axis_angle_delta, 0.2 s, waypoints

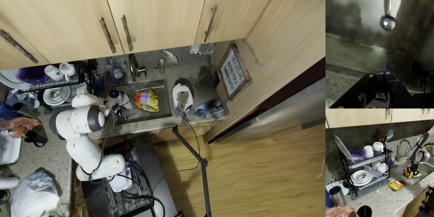R 416 -138 190, 2 17 -99, -100 -2 -3, 35. Camera -156 -297 1464, 34 -15 -93, -40 -92 0

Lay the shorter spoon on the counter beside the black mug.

position: 1.3 -3.9 -5.9; rotation: -0.93 0.24 0.28 6.1; gripper: 3.6
